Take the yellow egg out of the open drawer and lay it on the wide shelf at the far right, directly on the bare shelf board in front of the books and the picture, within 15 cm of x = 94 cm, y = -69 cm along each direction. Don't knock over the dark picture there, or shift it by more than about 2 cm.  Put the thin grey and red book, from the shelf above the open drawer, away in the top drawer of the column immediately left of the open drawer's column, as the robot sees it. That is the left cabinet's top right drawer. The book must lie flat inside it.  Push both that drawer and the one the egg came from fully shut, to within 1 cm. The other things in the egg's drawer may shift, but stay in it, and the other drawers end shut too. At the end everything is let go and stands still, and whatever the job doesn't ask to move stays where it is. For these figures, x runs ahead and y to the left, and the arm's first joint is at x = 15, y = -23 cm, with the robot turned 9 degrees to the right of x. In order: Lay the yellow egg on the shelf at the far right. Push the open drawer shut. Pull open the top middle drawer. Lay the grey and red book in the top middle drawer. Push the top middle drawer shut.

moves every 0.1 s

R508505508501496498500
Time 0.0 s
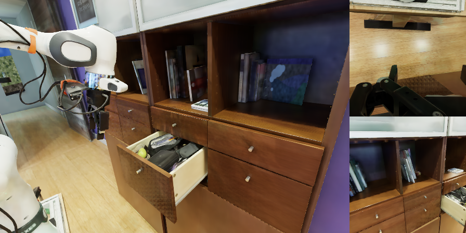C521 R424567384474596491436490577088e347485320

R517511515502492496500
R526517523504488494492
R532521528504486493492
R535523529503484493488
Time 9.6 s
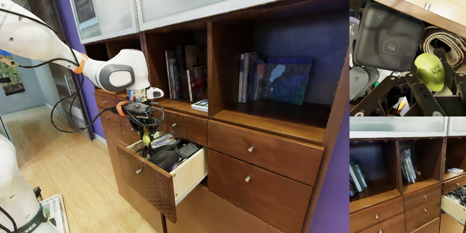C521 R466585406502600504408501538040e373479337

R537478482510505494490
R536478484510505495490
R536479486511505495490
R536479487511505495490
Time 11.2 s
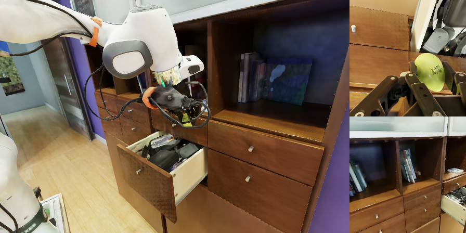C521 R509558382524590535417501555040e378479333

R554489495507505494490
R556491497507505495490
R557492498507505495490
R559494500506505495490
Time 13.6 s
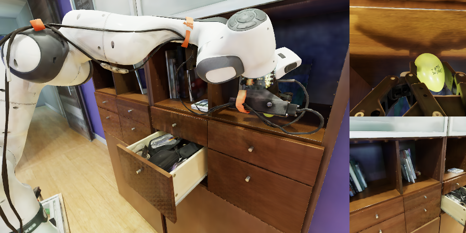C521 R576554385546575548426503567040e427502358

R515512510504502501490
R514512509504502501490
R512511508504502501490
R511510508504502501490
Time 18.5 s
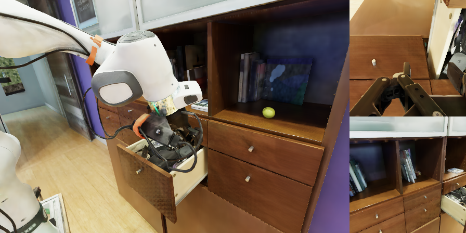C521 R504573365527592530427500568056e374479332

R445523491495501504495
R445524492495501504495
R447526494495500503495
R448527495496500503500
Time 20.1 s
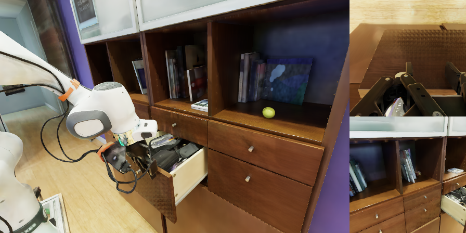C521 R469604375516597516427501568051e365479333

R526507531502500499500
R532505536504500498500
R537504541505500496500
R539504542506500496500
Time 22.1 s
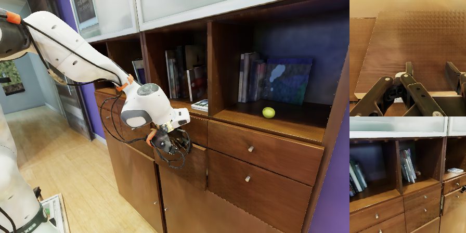C521 R503605414532589534428499570051e397484357

R514501511501499498500
R514501510501498497500
R512501508
R510501506
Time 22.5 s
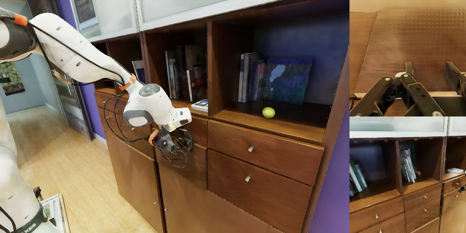C521 R506605416533588535428499569051e399485359

R508501504
R506501503
R505501501
R504502500
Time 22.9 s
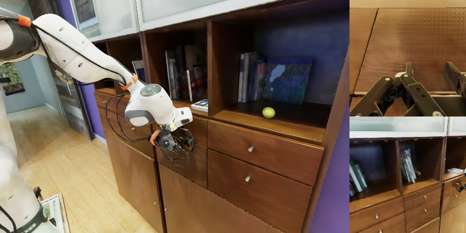C521 R507606417533587536427500568051e400485360

R503501499
R501501499
hold
hold
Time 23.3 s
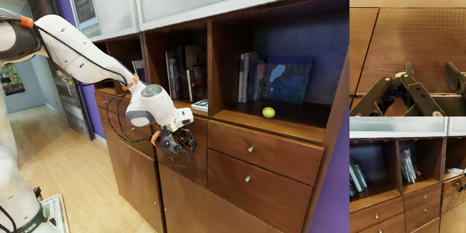C521 R507606417533587535427500568051e400486360

hold
R488497496
R477495492
R463492491
R449489490
R441485497500500502500
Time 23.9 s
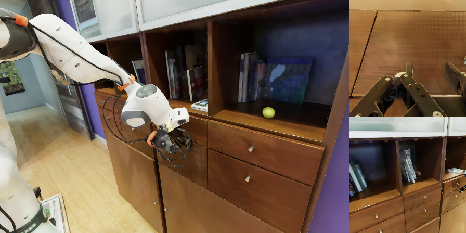C521 R503605416534587535427501568051e397484358

R437483504
R438483513499501503500
R440484518499502503500
R443486519499502503500
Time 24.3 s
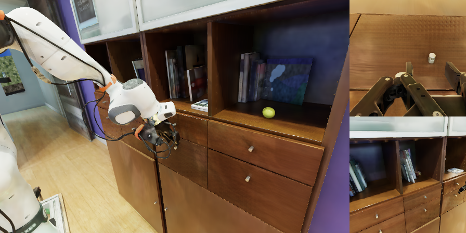C521 R489600423533588535426501567051e389481353

R446488519499502502500
R449489517499503502500
R451489515499503502500
R453490514500503501500
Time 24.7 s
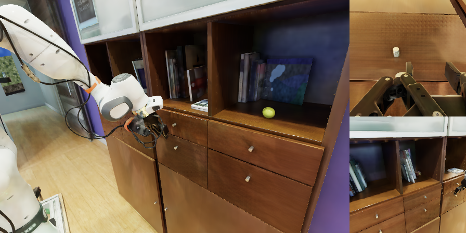C521 R477596434532588535426501567051e383480351

R453490513499503501500
R454490512499503501500
R455491512499503501500
R456491511499503501500
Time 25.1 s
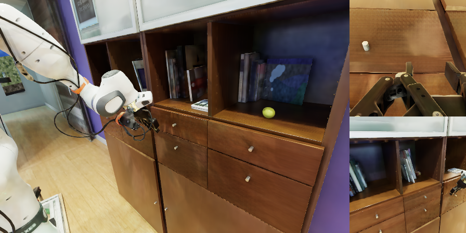C521 R466592444532587537425500566051e378479350

R457492510499503501500
R457492510499503500500
R458492509498504500500
R459492509498504499500
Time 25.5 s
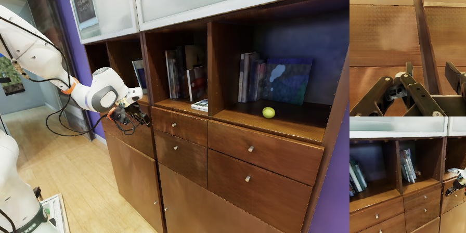C521 R454589454533586540425498566051e374479350

R461492509498504499500
R464492510499504498495
R466492510499504497495
R467491512500504497495
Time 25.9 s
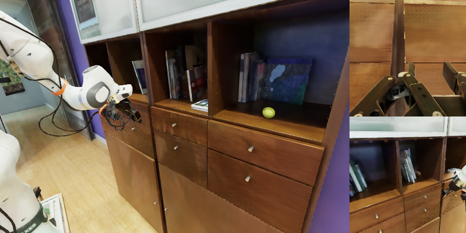C521 R442586463534584542425498566045e369479351

R469491514500504496500
R470490515500505496500
R471490516501505496500
R472490516501505496500
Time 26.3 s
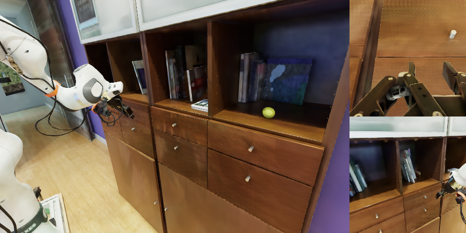C521 R431582472536582545424497565045e365480352

R474490515500505495500
R476491517500505495500
R478492518500505495500
R488497520500505495500
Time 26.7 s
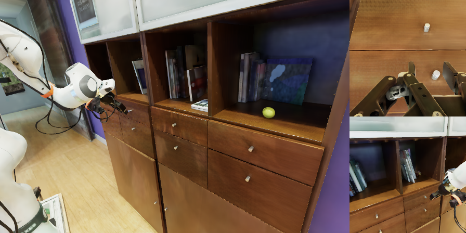C521 R420579482538579548424496565045e362480355

R497501519499506495500
R505505516498506496500
R512509513498505498500
R515511510498505499500
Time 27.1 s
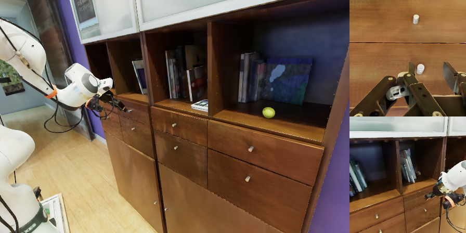C521 R418578490541577549425498566045e362481360

R517512506498504499500
R515511503498504500500
R513510501497504499500
R510510498497504499500
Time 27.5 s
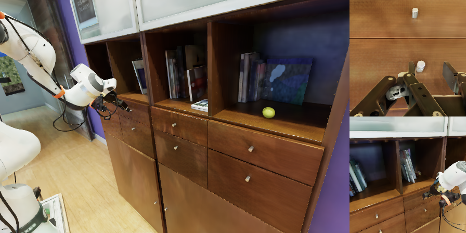C521 R421579494540577549425497566045e368482364

R509510497497504499500
R510512496497504498500
R511513496497504498500
R511513494497504498500
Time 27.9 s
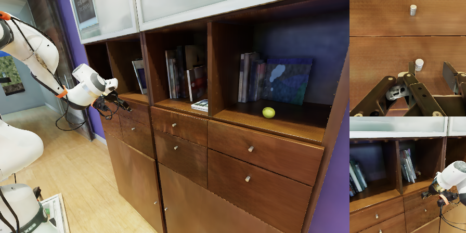C521 R422580496540577550425497566045e369482365

R510512493497504498500
R508511492497504498500
R507511491497504498500
R506511491497504498500
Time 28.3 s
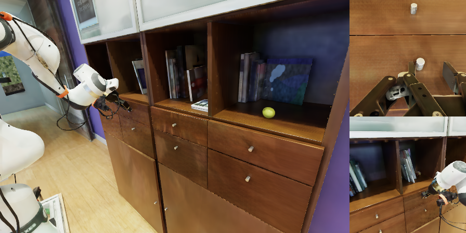C521 R423580496540577549425497566045e369482366

R507511490497504498500
R506511490497504498500
R504510492497503498500
R503507494498502498500
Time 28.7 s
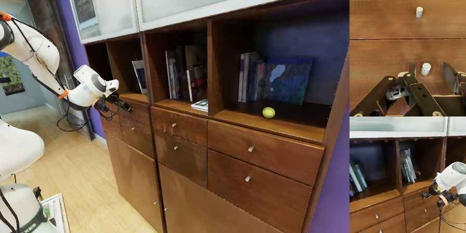C521 R424582494542578547427499568045e368483367

R502504497
hold
hold
hold
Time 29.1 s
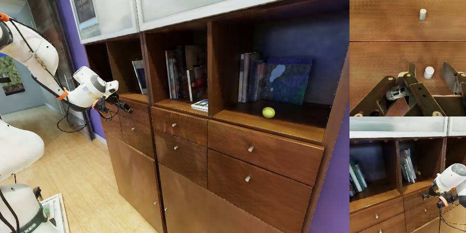C521 R424583493544578545428501569045e366483367

hold
hold
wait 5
R499498501500499501460
R499498501500499501460
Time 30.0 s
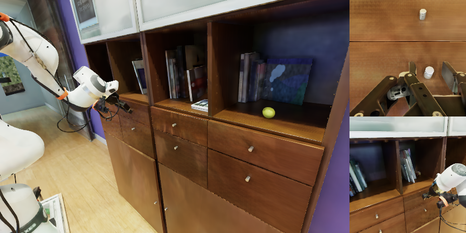C521 R424583494544578545428500569037e367483367

R499498501500499501460
R500499500500499500468
R500499500500499500478
R500499500500500499488
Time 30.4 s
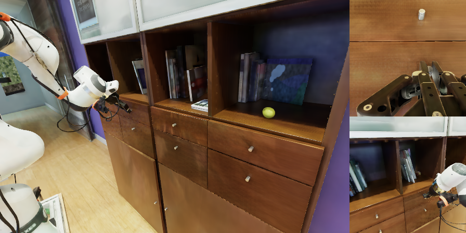C521 R424583494543578546427500569013e368483367

R500499500500500499488
R500499500500500499488
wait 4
R496500496
R491500491
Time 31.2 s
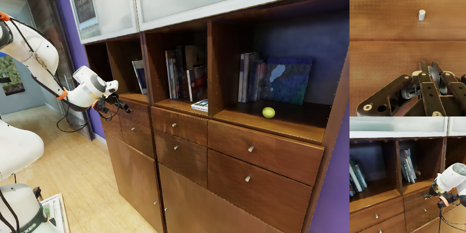C521 R423583493543578546427500568013e367482366

R484500483
R485500484
R480500479
R476500474
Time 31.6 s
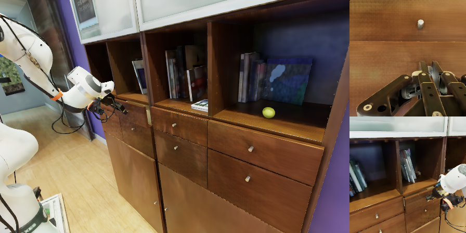C521 R419583488543578546426500568013e365481361

R470500468
R465500463
R462500460
R460500458
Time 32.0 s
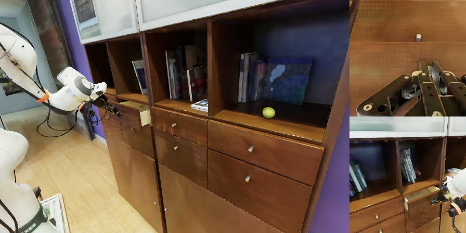C521 R411583480542579545427500568013e357481353

R460500457
R459500457
R459500457
R460500457
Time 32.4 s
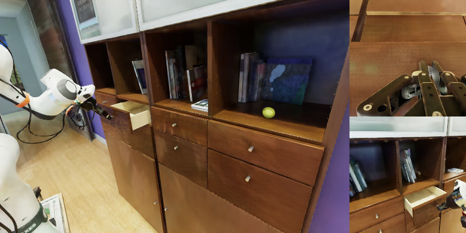C521 R401583469543578545427500569013e347482341

R460500457
R460500457
R462500459
R470500468
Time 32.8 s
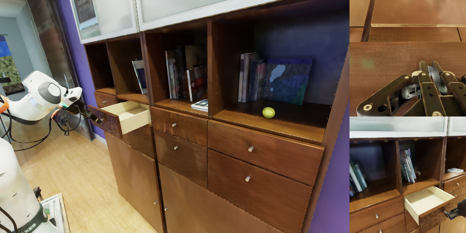C521 R391583459543578545427500569013e342486327

R474500472
R477500476
R479501478
R483501482
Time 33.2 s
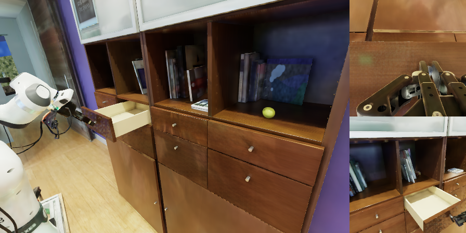C521 R385583453543578545427501568013e340489318

R485501484
R487501486
R488501487
R488501487
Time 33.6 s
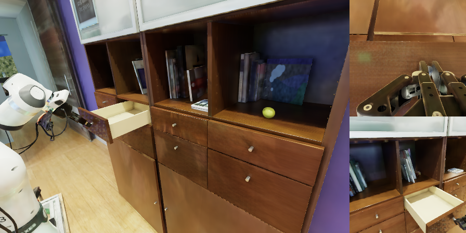C521 R383583450544578546427501568013e340490314

R489501488
R489501488
R489501489
R491501491500501501524
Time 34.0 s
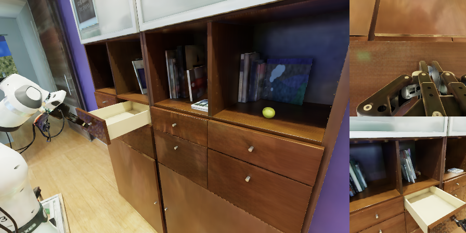C521 R381583448544578546427501568013e340492310

R493501493500501501524
R495501494500501501523
R499503494500502501514
R503505493499502501505
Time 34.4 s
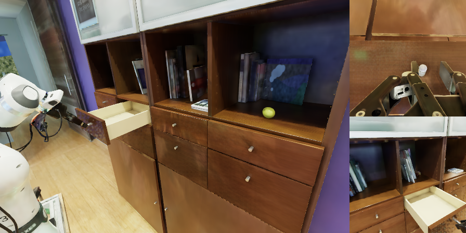C521 R378581448543577547426500567036e340493308

R504505493
R503505494
R502503496
R501502498
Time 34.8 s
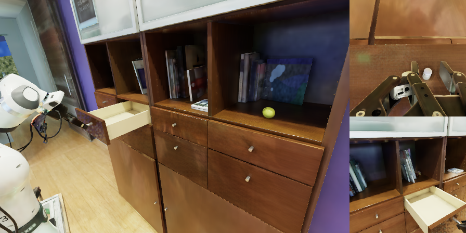C521 R379583446543578546428499569036e340493308

hold
hold
hold
hold
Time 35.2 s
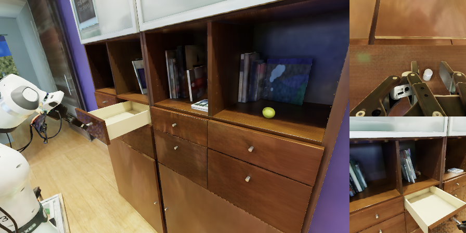C521 R379583446543578546427500568036e340493308

hold
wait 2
R497488496
R493476492
R498454492
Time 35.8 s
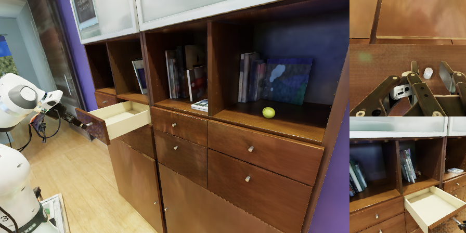C521 R379581445543578545427501568036e340495305

R505435493
R517429496
R527431497
R534445498
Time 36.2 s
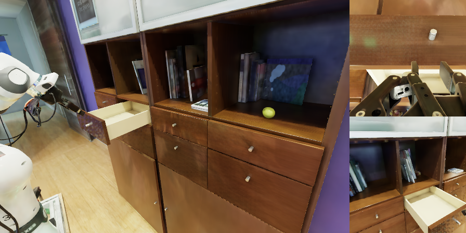C521 R383561443544577547427500568036e342499296

R538458499500500501500
R543469499
R548475500500501499500
R551477499
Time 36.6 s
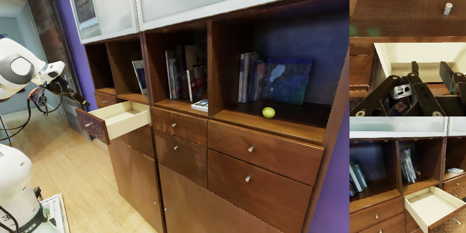C521 R393552442542577548426498567036e343500294

R553477500500502497500
R553476501500502497500
R553476502
R554477504
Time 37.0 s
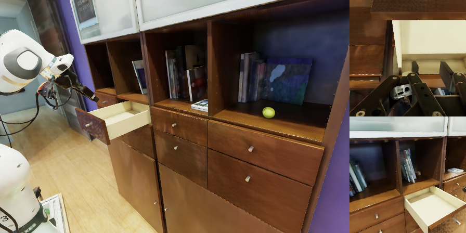C521 R406546440543577547427499568036e343499296

R555478505501500498500
R556479506
R557480506
R557480506
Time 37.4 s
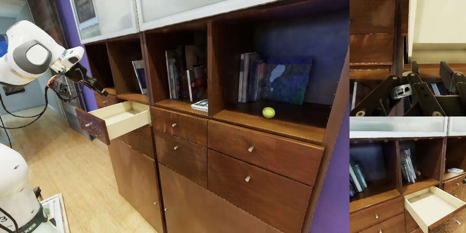C521 R419540439543576549426499568036e344496299

R558480506500501498500
R559481506501501497500
R560483506501501496500
R561485505501500496500
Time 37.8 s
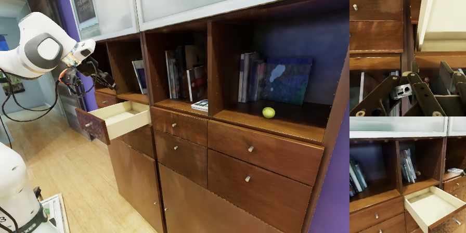C521 R432535439544575550426498567036e347493303

R561486505500500496500
R562487505500500496500
R562487505500500496500
R563488505501500495500
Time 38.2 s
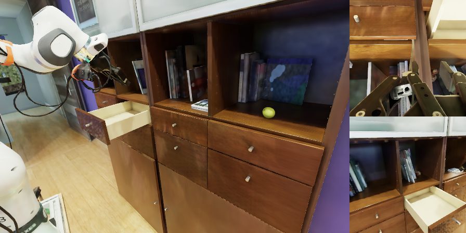C521 R445531439545573552425499566036e352489307

R564490505501499495500
R565492504501499495500
R564493505500499495500
R563494506501498494500
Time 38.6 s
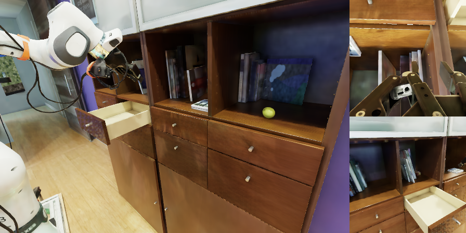C521 R460528438547570554424501565036e358486311

R561494508501498494500
R560496509501497495500
R560497510502497495500
R560497510502497495500
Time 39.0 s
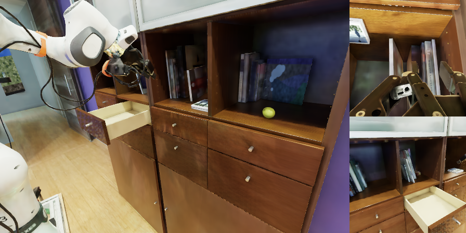C521 R475525438548566557422503562036e366483315

R560497510502497495500
R560497509502498495500
R557497509501498494500
R547498508501499495500
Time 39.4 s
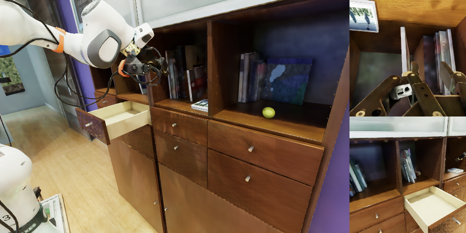C521 R488524439549563561420504560036e374482319

R542499508500499495495
R537499508500499496495
R535499506500499496500
R532499505500500496500
